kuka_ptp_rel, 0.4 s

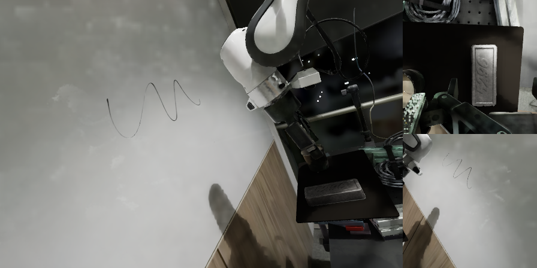R joints -17 -19 34 -154 14 121 -3, 301 91 199, -30 -4 -95, -13 99 0, 89. Camera 216 595 444, 61 -78 -18, -76 -49 -43

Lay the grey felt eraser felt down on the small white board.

PTP_REL {A1 0.05, A2 0.14, A3 -0.01, A4 0.04, A5 -0.02, A6 0.03, A7 0.07}
